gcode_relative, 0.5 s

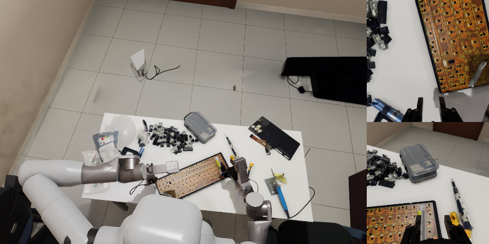R 392 -223 84, 78 35 -51, 40 -92 -1, 40. L 306 104 81, 23 -19 -95, -95 -26 -17, 26. Camera 1 -36 1215, 46 3 -89, 10 -100 2

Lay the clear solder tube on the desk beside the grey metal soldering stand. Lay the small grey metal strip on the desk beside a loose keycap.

T1 G91 G1 X-19.7 Y3.0 Z-10.1 A-0.2 B-1.1 C3.6 S39.6
T2 G91 G1 X-45.7 Y-36.3 Z-20.1 A8.0 B6.6 C-13.6 S25.2
